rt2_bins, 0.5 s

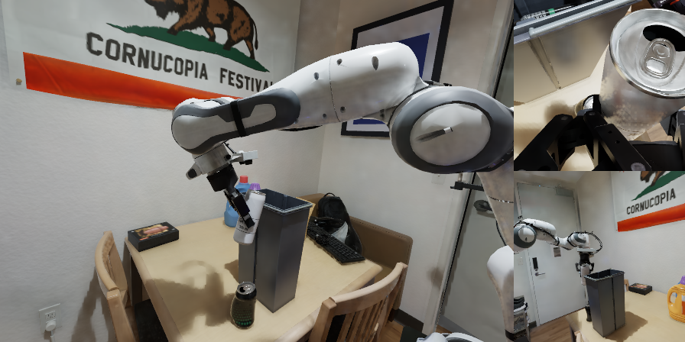R 574 64 329, -38 -36 -85, -83 55 14, 55. Camera 194 502 569, 62 -76 -17, -76 -64 7

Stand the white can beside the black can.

0 129 147 87 118 133 147 211
